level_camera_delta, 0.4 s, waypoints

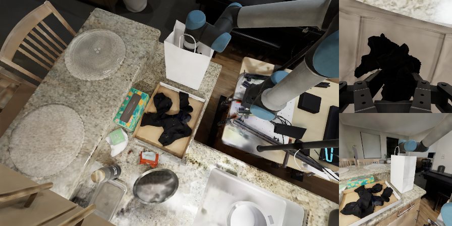R 102 775 525, -1 100 0, 97 1 -23, 35. Camera 827, 0 96 27, 100 0 0

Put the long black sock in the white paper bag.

R501507500499499499520
